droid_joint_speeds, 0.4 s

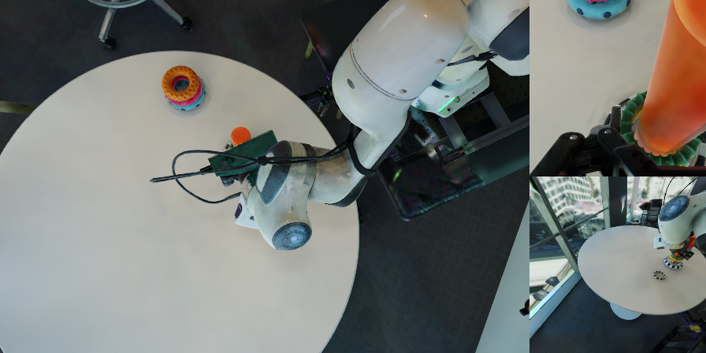R joints 10 21 4 -126 -53 121 -37, 506 -24 76, 0 -70 -72, -100 -1 1, 63. Camera 568 238 1066, -8 -18 -98, -91 41 0

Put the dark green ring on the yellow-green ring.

[0.01, 0.00, -0.01, 0.00, 0.00, 0.00, 0.00, 0.74]
